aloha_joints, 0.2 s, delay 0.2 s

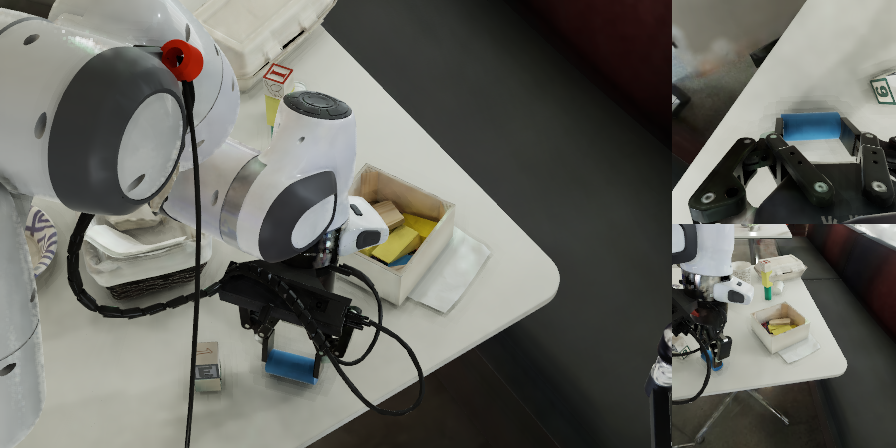R joints -17 19 -19 -139 5 142 -13, 325 -257 29, -24 12 -96, 46 89 0, 60. Camera -386 -210 1163, 62 -8 -78, -13 -99 0
[-0.295, 0.330, -0.334, -2.430, 0.091, 2.475, -0.233, 0.68]

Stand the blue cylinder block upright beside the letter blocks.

[-0.307, 0.338, -0.325, -2.422, 0.097, 2.482, -0.238, 0.23]
